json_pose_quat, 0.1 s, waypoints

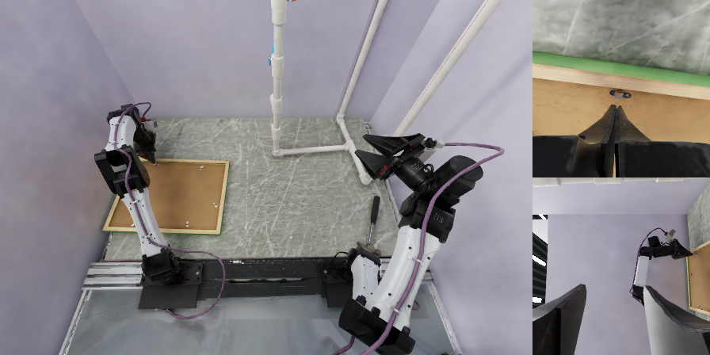R 230 -256 423, 86 50 -1, -1 0 -100, 52. L 460 469 46, 16 1 -99, 12 -99 1, 0. Camera -123 6 855, 52 -3 -86, -2 -100 2
{"right": {"position": [0.230, -0.256, 0.423], "rotation": [0.612, -0.614, 0.356, -0.349], "gripper": 0.052}, "left": {"position": [0.460, 0.469, 0.046], "rotation": [0.000, -0.995, -0.061, -0.083], "gripper": 0.000}}

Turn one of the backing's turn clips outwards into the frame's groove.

{"right": {"position": [0.230, -0.256, 0.422], "rotation": [0.611, -0.614, 0.355, -0.351], "gripper": 0.053}, "left": {"position": [0.461, 0.466, 0.028], "rotation": [-0.001, -0.994, -0.064, -0.085]}}
